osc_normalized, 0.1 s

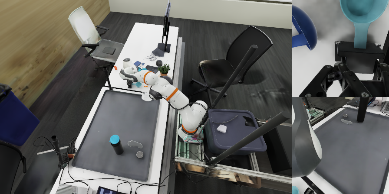R 647 -463 24, -1 0 -100, -11 99 0, 50. Camera 261 591 1258, 11 -59 -80, -98 -19 1

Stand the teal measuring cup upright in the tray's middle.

[-0.001, 0.002, 0.071, 0.001, 0.001, -0.005, 0.79]
